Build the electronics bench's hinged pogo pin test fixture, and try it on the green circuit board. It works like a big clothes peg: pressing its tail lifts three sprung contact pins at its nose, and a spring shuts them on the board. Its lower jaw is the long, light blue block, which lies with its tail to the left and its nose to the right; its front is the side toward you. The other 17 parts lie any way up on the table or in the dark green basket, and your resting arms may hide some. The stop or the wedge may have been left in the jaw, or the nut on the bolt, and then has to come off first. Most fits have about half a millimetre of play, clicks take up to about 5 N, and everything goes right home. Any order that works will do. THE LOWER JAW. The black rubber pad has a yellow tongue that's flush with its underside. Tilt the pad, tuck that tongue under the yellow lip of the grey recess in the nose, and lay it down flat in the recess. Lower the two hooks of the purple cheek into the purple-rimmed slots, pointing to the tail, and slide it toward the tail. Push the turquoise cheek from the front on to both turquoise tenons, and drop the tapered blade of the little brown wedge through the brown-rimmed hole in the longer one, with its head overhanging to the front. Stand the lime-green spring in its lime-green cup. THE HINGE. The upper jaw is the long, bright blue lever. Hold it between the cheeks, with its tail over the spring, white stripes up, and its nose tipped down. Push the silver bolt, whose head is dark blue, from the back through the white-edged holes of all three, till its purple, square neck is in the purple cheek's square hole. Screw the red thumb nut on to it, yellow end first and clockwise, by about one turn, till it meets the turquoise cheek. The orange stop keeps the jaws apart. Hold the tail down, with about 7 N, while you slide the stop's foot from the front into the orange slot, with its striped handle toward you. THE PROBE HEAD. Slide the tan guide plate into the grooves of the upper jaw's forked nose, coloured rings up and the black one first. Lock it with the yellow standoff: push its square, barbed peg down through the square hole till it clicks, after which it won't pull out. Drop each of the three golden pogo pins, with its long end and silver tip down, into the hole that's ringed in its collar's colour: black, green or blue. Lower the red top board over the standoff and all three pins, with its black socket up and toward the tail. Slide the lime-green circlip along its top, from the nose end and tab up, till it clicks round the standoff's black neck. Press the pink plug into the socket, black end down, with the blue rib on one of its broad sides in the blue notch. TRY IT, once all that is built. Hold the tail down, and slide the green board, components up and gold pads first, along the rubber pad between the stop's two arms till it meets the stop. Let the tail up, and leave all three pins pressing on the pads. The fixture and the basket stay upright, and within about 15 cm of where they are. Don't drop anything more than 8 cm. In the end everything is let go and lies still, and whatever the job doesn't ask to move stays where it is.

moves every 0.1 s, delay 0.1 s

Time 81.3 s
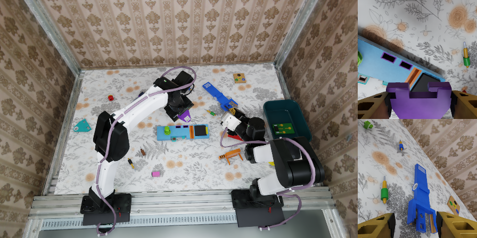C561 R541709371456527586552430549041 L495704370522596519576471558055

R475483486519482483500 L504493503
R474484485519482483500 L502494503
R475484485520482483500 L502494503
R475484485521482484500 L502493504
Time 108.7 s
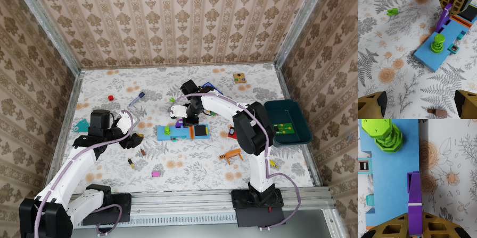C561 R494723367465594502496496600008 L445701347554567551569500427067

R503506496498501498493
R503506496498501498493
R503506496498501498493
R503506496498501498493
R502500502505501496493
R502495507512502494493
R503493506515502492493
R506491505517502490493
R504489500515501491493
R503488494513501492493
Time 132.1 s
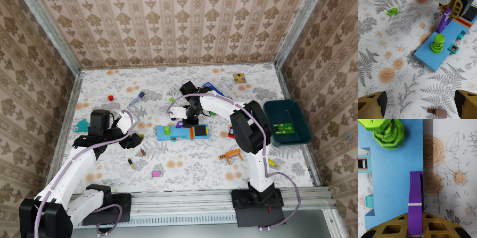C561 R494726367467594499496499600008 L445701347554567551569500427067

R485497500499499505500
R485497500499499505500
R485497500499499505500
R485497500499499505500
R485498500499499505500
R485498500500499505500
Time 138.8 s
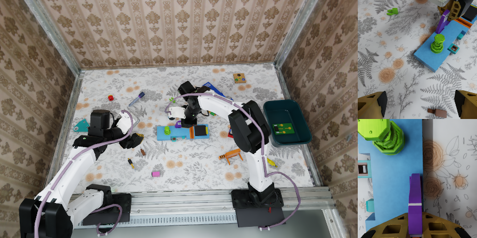C561 R493726367468595499497500600008 L445701347554567551569500428067

R499497502501500501492
R505497502501501499493
R505497502501501499514
R505497502501501499512
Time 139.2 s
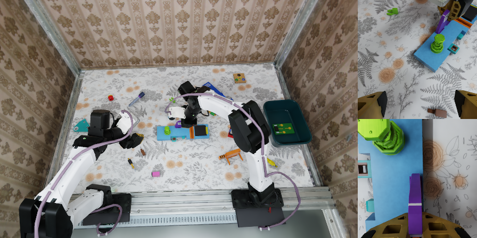C561 R493726367468595499497500600009 L445701347554567551569500428067

R504497502501501499510
R504497502
R507491499499500499500
R510485496
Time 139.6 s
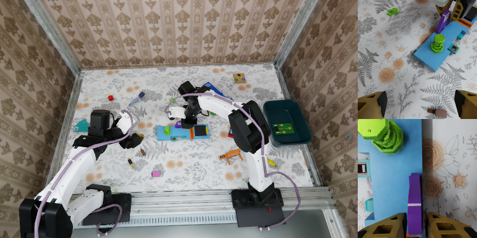C561 R493726367468595499497500600019 L445701347554567551569500428067

R509478499
R508472501501499501500
R506472503
R506476502502500502500
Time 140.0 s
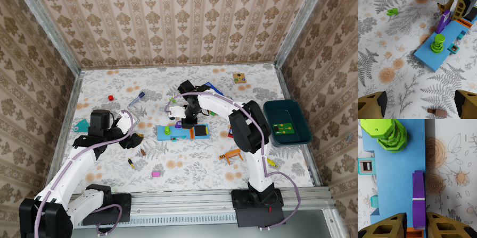C561 R494724366469595497497502600019 L445701347554567551569500428067

R507479501
R506479502503499502500
R505479503503499502500
R505479503503499502500
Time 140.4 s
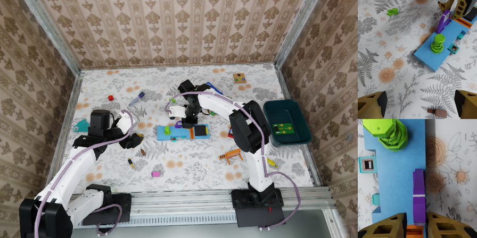C561 R494724366470595497497503600019 L445701347554567551569500428067

R504481503503499502500
R502487502502499502500
R500495500
R499502498
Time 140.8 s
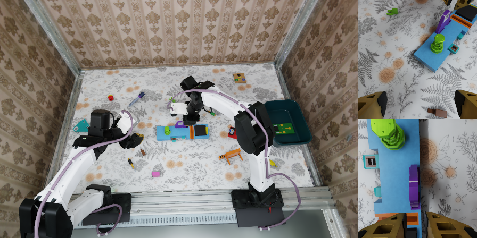C561 R495718367468595500497499600019 L445701347554567551569500428067

R499503498
R498503499
R499503499
R499503499
R499503499
R499503499
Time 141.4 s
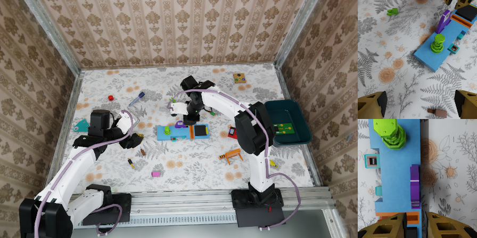C561 R495718367468595499497499600019 L445701347554567551569500428067

R499503499
R499503500
R500503500
R500503500
R500503500
R500503500
R500503500
R500503500
R500503500
R500503500 L491502505500492501527
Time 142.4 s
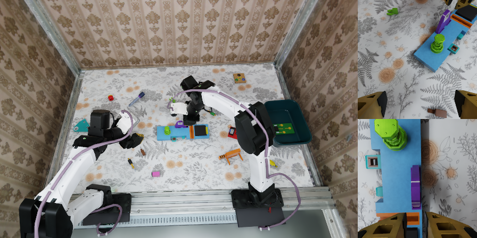C561 R495718367467595499496500600019 L445701347554567551569500428067

R500503500 L482504509499483502527
R500503499 L474506510499477502514
R500503499 L468507510499474501500
R500503499 L463507510499473500500
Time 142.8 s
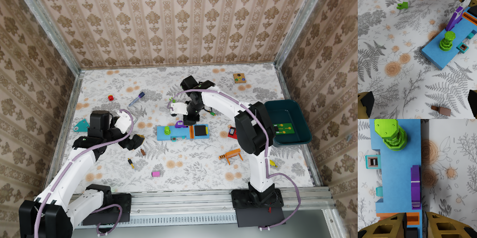C561 R495718367467595499496500600019 L440703348545569557579500438093

R500503499 L460506512500473500500
R500503499 L458506513500473500500
L456505513501474500500
L454505514501474500500
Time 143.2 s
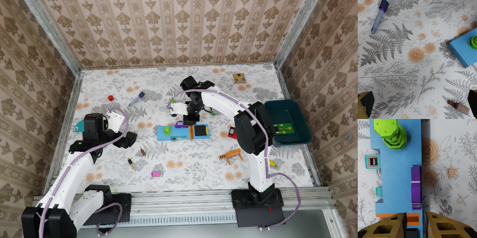C561 R495719367468595499496500600019 L428705351529571564592499460093

L452506514502474500500
L465504511502481500500
L465506511501481500500
L462508512501480501500
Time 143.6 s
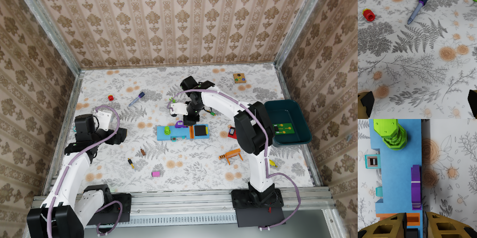C561 R495719367468595499496500600019 L416705353515570570598499480093

L465509511500482501500
L462510511500481501500
L459510511500480501500
L463509510501481501500
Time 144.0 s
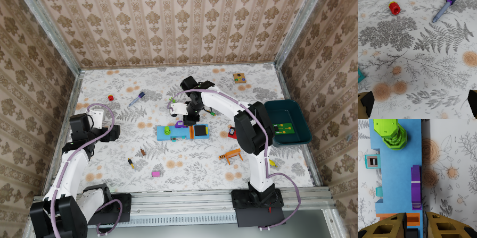C561 R495719367468595499496500600019 L405708356502571570600499498093

L461508511501480501500
L458508512501478501500
L461508510501480501500
L459507511501479502500
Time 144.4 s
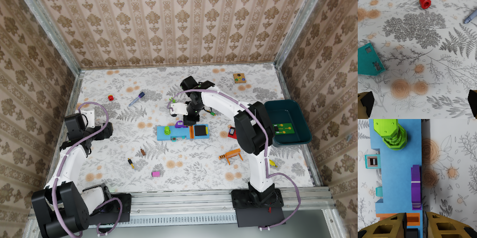C561 R495719367468595499496500600019 L395713357490574567599498517093

L456504514502478502500
L462503513502481502500
L459502515502479503500
L460500516503478503500
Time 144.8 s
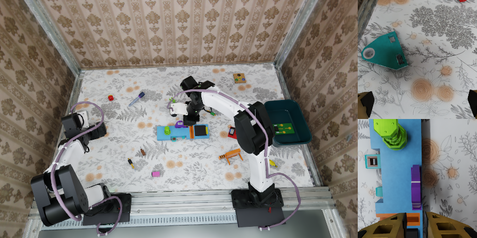C561 R495719367468595499496500600019 L386717358480576562595499532093

L464499515503481503500
L468502513503482502500
L472503513502484501500
L474503514502485501500
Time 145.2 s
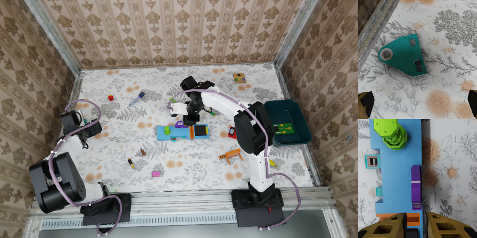C561 R495719367468595499496500600019 L378721360471577557589499546093

L476502513502486502500
L478500512503487502500
L479499511503488502500
L481498510503490503500
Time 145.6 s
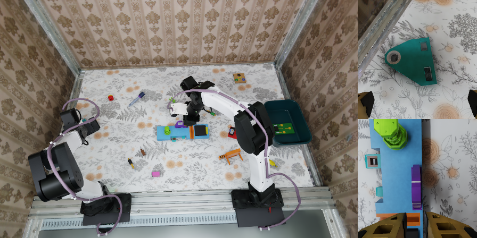C561 R495719367468595498496500600019 L375723362467578553584499554093

L483498510503491503500
L484500509502492502500
L485501510501492502500
L486501509501493502500
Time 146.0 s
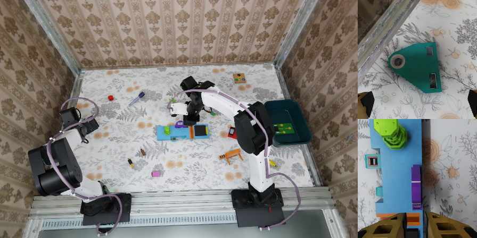C561 R495719367468595498496500600019 L373725363465579551582498558093

L487500507502494502500
L489498506502495503500
L489497505502495503500
L490497505502495503500
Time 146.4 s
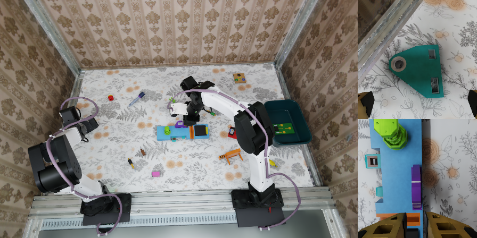C561 R495719367468595498496500600019 L372725364464579550581498559093

L490497505502496503500
L490498505502496503500
L492498505501497502500
L494497503501497502500
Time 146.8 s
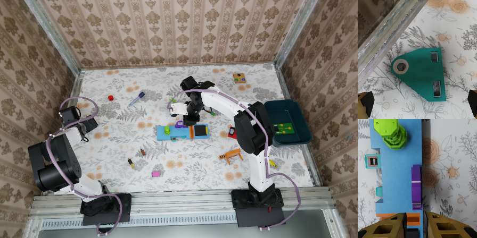C561 R495719367468595498496500600019 L370725364462578550579499561093

L496497502
hold
hold
hold
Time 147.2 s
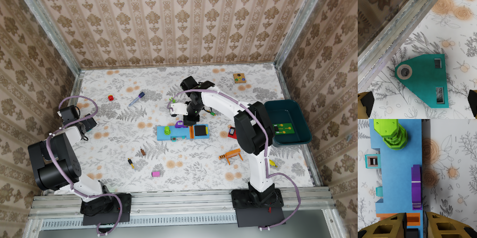C561 R495719367468595498496500600019 L369724365460577550578500563093

hold
L496506509502501500500
L492510517504502501500
L492510518504502501500
L494510514502503501500
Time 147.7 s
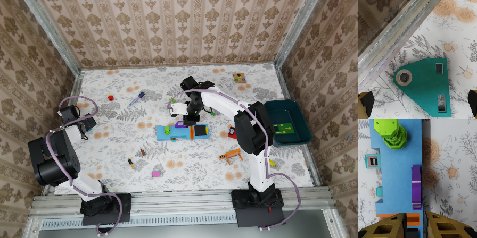C561 R495719367468595498496500600019 L367728367459577550577500563093

L496508512502503501500
L497510510501503500500
L499510506499503500500
L500508505499503499500
